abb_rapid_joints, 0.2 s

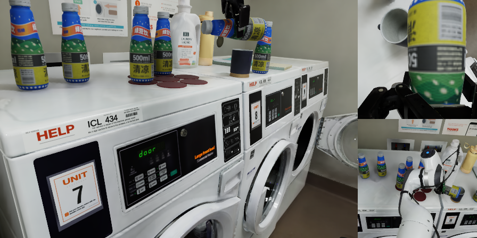R joints 0 11 -21 -80 -21 107 -74, 612 -311 164, 12 -47 -87, -80 47 -37, 64. Camera 202 432 145, 61 -72 -33, -75 -66 5
MoveAbsJ [-0.2,10.5,-21.0,-79.5,-20.9,106.6,-74.4], vmax, fine, tool0;
g_MoveTo 64.2;

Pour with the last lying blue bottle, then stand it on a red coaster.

MoveAbsJ [-3.2,13.2,-22.5,-77.1,-18.5,108.8,-76.3], vmax, fine, tool0;
g_MoveTo 24.1;
